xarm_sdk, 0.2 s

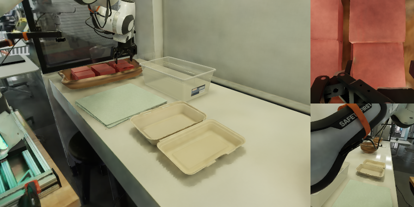R 671 339 84, 6 36 -93, 98 -19 -1, 88. Camera 25 -689 409, 58 68 -45, 75 -66 -5
arm.set_servo_cartesian([671.3, 338.6, 84.3, -179.2, -21.2, 78.8])
arm.set_gripper_position(850)

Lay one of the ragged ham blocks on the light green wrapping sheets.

arm.set_servo_cartesian([673.3, 338.1, 83.4, -180.0, -19.6, 79.6])
